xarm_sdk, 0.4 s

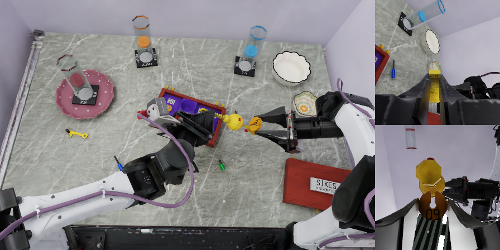R 297 -208 204, 8 90 -43, -100 7 -2, 38. L 303 -62 252, 95 -30 -11, -6 -50 86, 12. Camera 11 12 851, 40 -4 -92, 1 -100 5
right.set_servo_cartesian([296.8, -207.5, 204.2, -176.9, 64.8, -91.5])
right.set_gripper_position(362)
left.set_servo_cartesian([303.4, -62.2, 251.7, 97.4, -29.4, 68.7])
left.set_gripper_position(110)

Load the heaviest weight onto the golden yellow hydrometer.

right.set_servo_cartesian([295.0, -202.7, 212.6, -178.3, 66.4, -93.6])
right.set_gripper_position(220)
left.set_servo_cartesian([303.0, -60.8, 246.5, 98.2, -29.8, 68.3])
left.set_gripper_position(0)
